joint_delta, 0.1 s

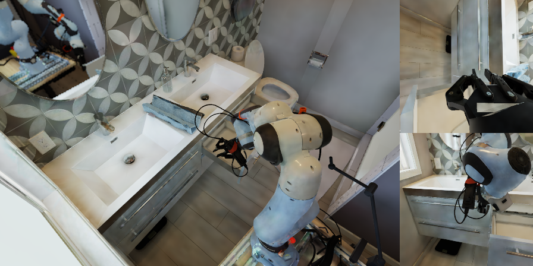R joints -14 9 -16 -143 84 136 -28, 477 -143 -10, 54 44 -71, 75 12 65, 31. Camera -9 426 1043, 48 -43 -76, -67 -74 0

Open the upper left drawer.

R528594543578572490497499
